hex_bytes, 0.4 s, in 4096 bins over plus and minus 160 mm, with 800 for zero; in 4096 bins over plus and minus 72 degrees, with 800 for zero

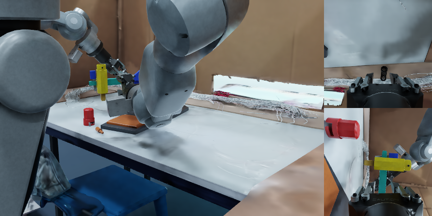R -131 173 1003, -39 -2 92, -7 -100 -6, 39. L -127 207 1265, 59 70 40, -62 8 78, 40. Camera 272, 0 24 97, 100 -1 0

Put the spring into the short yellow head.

7F57E78118047CE85499D7E98528317C27FA842987
